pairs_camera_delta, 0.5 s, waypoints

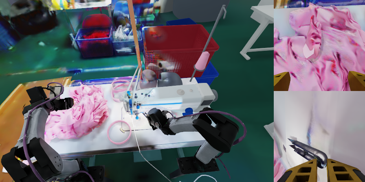R 85 185 865, -32 -2 95, 37 92 15, 7. L -433 64 757, 1 -9 100, 100 -5 -1, 68. Camera 907, -3 -62 -78

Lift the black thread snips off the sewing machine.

R: position x=+21 y=+23 z=-16 rotation rx=-0.8 ry=+0.9 rz=-0.4 grip=+1 | L: position x=+0 y=+0 z=+0 rotation rx=-0.2 ry=+0.0 rz=+0.0 grip=+1
